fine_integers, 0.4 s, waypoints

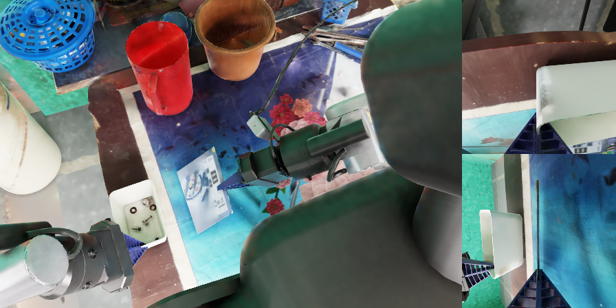R 281 92 60, 27 79 -56, -4 -57 -82, 2. L 231 280 51, 12 -44 -89, 99 -3 15, 2. Camera 20 185 842, 37 -16 -91, -40 -92 0
28129,9240,6042,-21639,1955,-2763,182,23068,27998,5122,19767,18472,-2984,217

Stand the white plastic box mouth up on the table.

27976,8794,5471,-21688,1954,-2749,0,23165,27578,4481,19748,18419,-2993,0
